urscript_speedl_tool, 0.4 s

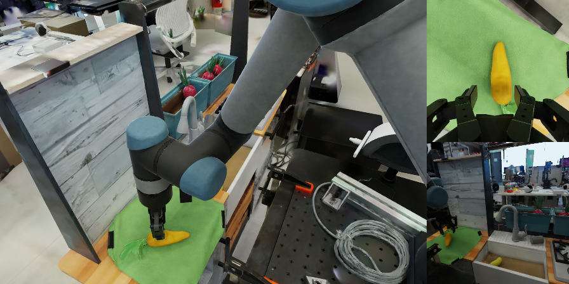R -132 595 405, -4 100 0, 14 0 -99, 53. Camera 663, 0 63 77, 100 0 0

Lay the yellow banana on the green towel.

speedl(in_tool([0.123, -0.216, 0.000, 0.00, 0.11, 0.83]), a=5)
rq_move(95)
